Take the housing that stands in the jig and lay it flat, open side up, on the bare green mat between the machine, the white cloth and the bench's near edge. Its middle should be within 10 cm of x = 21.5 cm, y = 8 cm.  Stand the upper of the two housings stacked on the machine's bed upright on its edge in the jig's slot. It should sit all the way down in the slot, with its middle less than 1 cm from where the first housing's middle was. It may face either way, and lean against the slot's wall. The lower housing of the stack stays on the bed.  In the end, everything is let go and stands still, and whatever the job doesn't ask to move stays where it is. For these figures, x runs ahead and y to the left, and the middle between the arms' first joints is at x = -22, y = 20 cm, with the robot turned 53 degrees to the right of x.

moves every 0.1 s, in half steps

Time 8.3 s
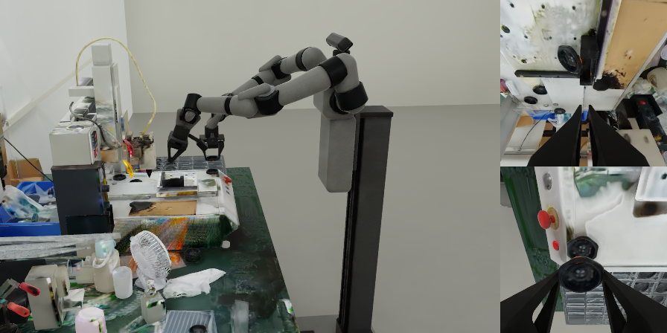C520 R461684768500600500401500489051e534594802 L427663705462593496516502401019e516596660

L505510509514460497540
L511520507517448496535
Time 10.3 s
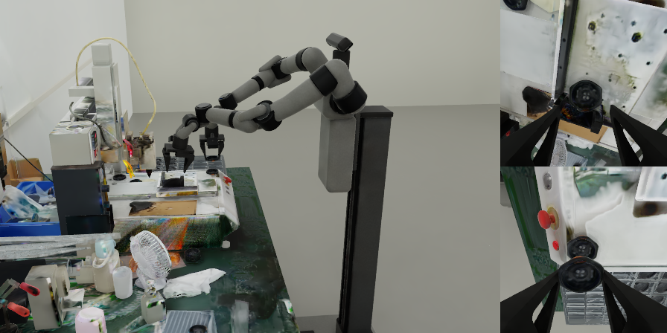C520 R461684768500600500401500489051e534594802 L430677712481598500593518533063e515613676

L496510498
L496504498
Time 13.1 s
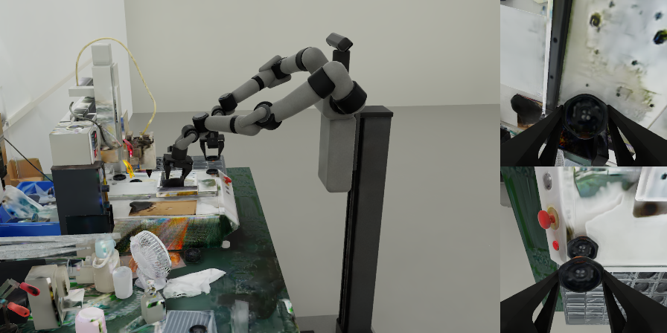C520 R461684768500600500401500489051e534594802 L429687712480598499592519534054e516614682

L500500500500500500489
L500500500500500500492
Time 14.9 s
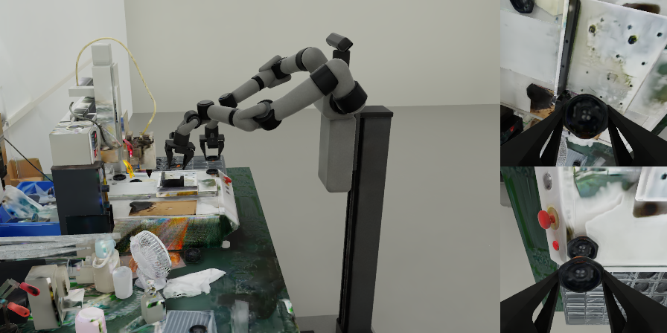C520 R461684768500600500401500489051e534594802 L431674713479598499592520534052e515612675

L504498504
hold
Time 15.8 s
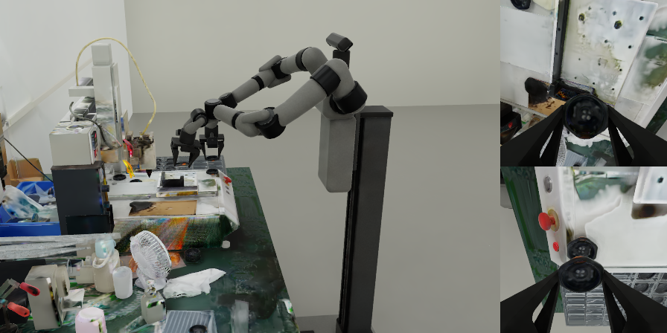C520 R460683767500600498401500489051e534594802 L439670705478597505593520531052e518615656

R482466462476500497490 L583518364508498497490
R479458454470502497490 L582516368508500497490
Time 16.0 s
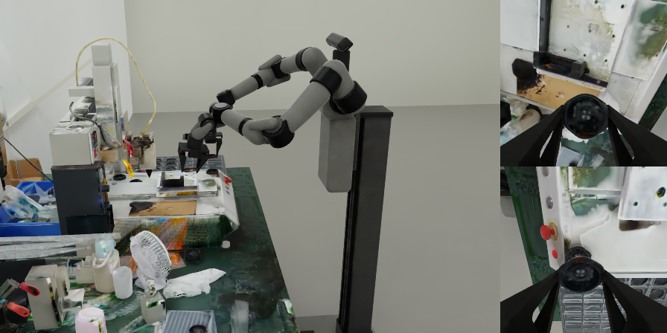C520 R459680763500600491401499488051e534594802 L445671696479597507593518531052e522617644

R475456453468502497490 L582512374510500499490
R479464452468502495490 L576506371510500499490
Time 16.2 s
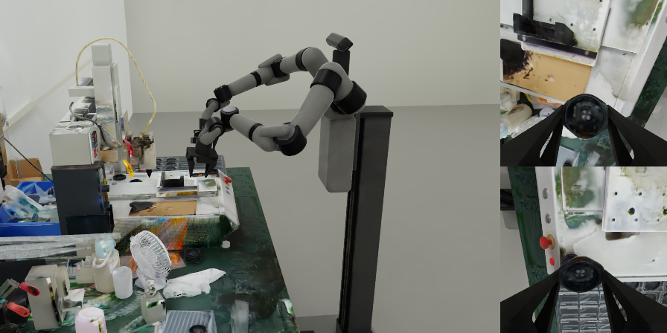C520 R455673758500597478400498490051e534593802 L456671682480597513594515531052e533619628

R483472448469502493490 L578508375508500501490
R484476444468500495490 L580512376508500501490
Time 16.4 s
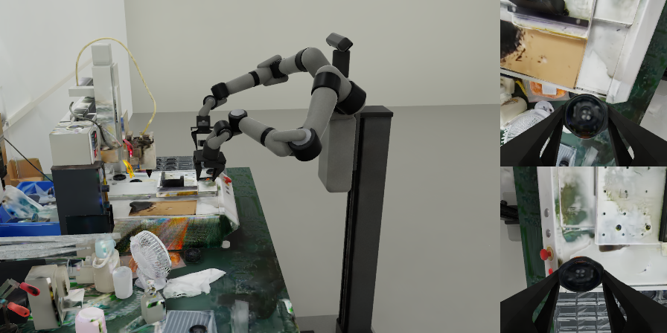C520 R454671754502595470400499491051e533594802 L462670674480597516594514531052e541619619

R484480444468500495490 L583524380510502501490
R486482446468502495490 L585534380510502499490
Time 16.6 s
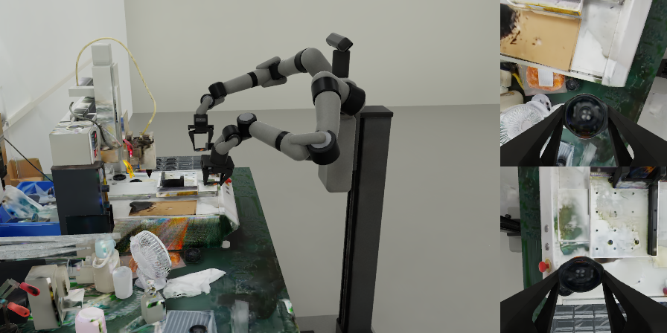C520 R451667747503590457400499492051e531596801 L471670660479595522594514530052e557618609

R488486444466502494490 L592562391510502497490
R488488442466500494490 L591580401510504497490e600418452
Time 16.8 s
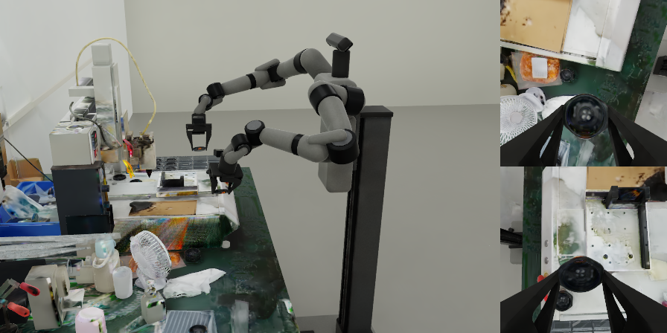C520 R450665742504586449400499492051e530598800 L476673652478594526594514530052e566616604

R486492444468500495490 L587608423513504495490e563418471
R488492442468500495490 L570616427511502495490
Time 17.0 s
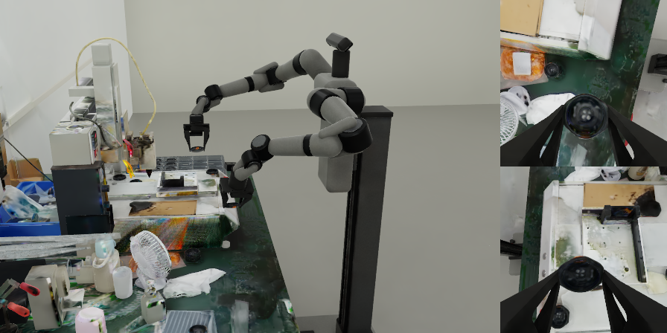C520 R448664736505578438400500492051e528602799 L486685644481592533596510527052e574607600

R488492442466502494490 L551626441510502499490
R488494442466502494490 L548634467512502499490
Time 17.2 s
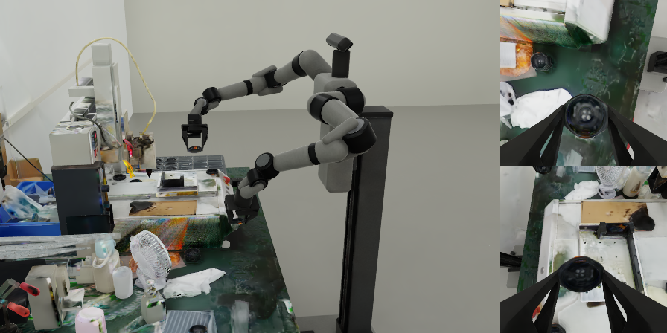C520 R447662730505571429400501493051e527605797 L491697638482591537596509526052e576609600

R491496453472502497490 L539638476512502501490
R492498459476500497490 L540640486514502499490
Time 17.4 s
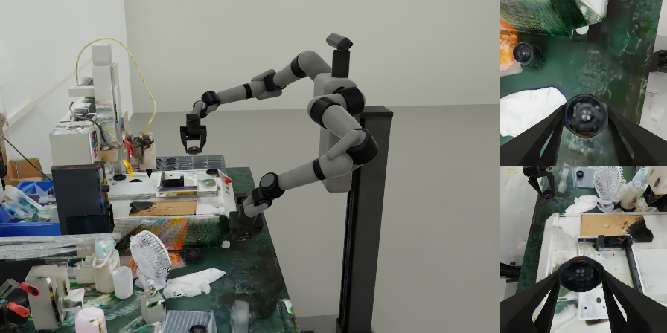C520 R446662725506564423400501493051e526609796 L494710635481589540596509526052e578618602

R493498473482500498490 L531622493510500499490e513590530
R492498479488502499490 L522604502506500499490e503578530
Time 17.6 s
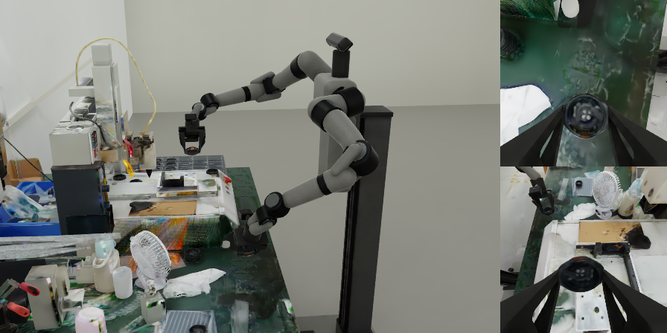C520 R446661723506560420400501493051e525611795 L499723635483588544596506526052e580627605

R497500486492500497490 L502572504
R497498492494500499490 L488548497
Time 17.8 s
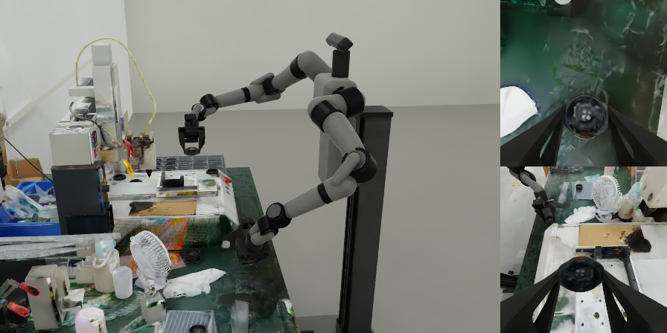C520 R445661722507558419400502493051e525611794 L498730635482588544596506526052e580632607

L492532499
L496526500
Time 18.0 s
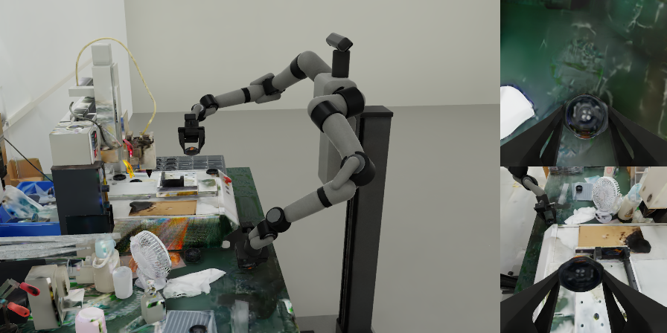C520 R445661722507558419400502493051e525612794 L498733635482588544596506527052e579635609

L496514500
L498510498
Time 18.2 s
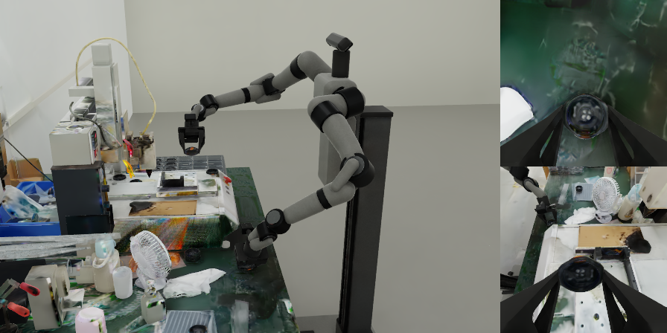C520 R445661721507558419400501493051e525612794 L498734636482588544596507527052e579637610

L500506496
L500506496
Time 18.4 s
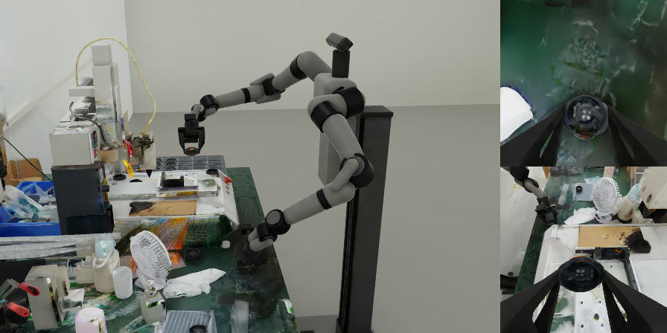C520 R445661722507557418400501493051e525612794 L497734635481588544596507527052e579637610

L500504496
L502504496
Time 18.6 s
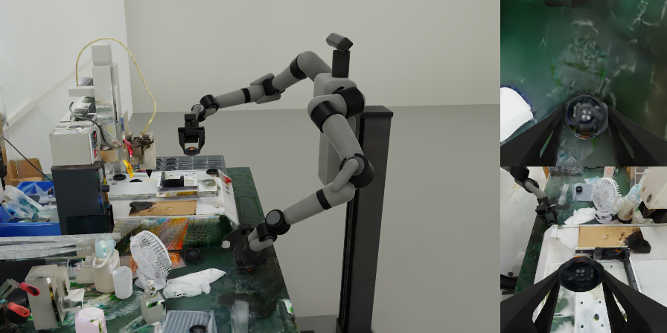C520 R445661721506557418400501493051e525612794 L497734635482588544596507527052e579637610

L502504496
L502504496
L502504496
